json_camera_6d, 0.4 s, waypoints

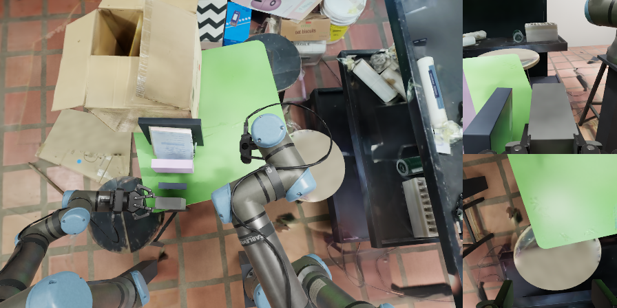R 149 14 917, 21 21 96, 3 -98 20, 75. L -278 188 1110, 94 9 34, -2 98 -20, 37. Camera 1270, 5 -21 -98
{"right": {"position": [0.149, 0.014, 0.917], "rotation": [-0.977, 0.010, 0.214, 0.035, -0.979, 0.203], "gripper": 0.075}, "left": {"position": [-0.278, 0.188, 1.110], "rotation": [0.347, -0.180, -0.921, -0.024, 0.979, -0.200], "gripper": 0.037}}

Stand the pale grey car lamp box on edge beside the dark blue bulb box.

{"right": {"position": [0.149, 0.014, 0.917], "rotation": [-0.977, 0.008, 0.215, 0.036, -0.979, 0.201], "gripper": 0.076}, "left": {"position": [-0.278, 0.188, 1.115], "rotation": [0.345, -0.180, -0.921, -0.024, 0.979, -0.201], "gripper": 0.000}}
